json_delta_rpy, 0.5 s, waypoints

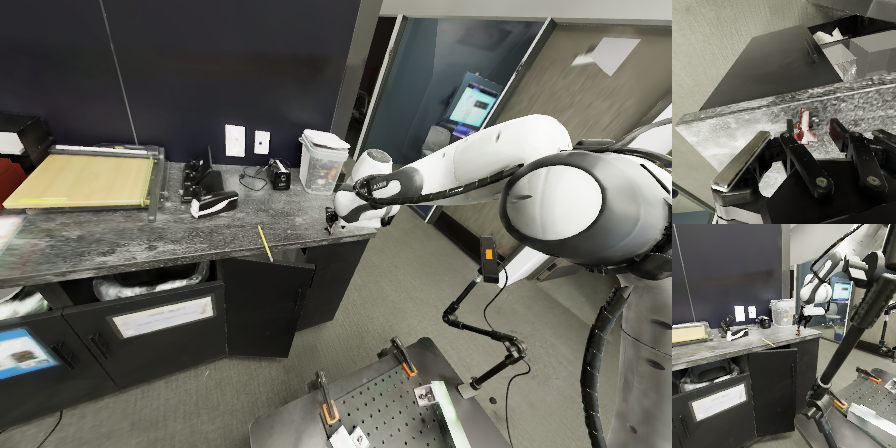R 757 -46 76, 33 -7 -94, 18 98 -1, 48. Camera 183 355 565, 68 -47 -57, -39 -88 25

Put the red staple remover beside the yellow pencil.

{"arm": {"position": {"x": 28.5, "y": -5.3, "z": -61.5}, "rotation": {"roll": 0.1, "pitch": -1.0, "yaw": -0.5}}}
